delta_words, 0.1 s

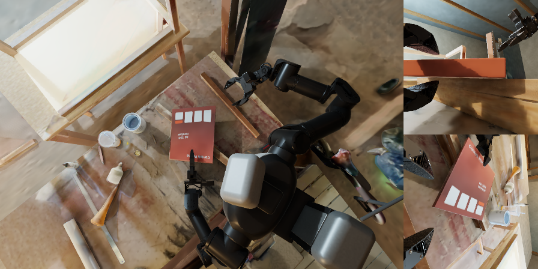R 137 1118 350, -70 64 -30, -39 0 92, 92. L -59 1240 66, 0 -10 99, -1 99 10, 53. Camera 1335, 0 99 13, 100 0 0

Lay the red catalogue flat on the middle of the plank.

R right 0 open 1 L right 2 down 9 near 3 tipnear 2 close 1
